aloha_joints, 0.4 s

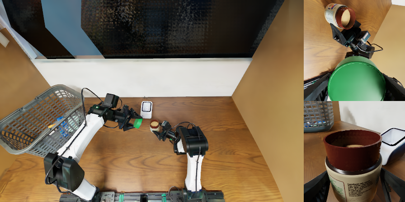R joints 4 124 35 78 -52 -7, 396 -90 91, 55 82 -13, 83 -56 -1, 67. L joints -16 96 89 -56 48 -53, 335 27 278, 10 -80 -60, 37 -53 76, 66. Camera -49 -47 916, 64 -1 -77, -2 -100 0
[-0.285, 1.676, 1.556, -0.973, 0.842, -0.918, 0.68, 0.065, 2.166, 0.609, 1.363, -0.910, -0.118, 0.69]

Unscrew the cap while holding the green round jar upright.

[-0.348, 1.603, 1.420, -0.691, 1.137, -1.581, 0.57, -0.227, 2.239, 0.628, 1.285, -1.273, -0.263, 0.58]
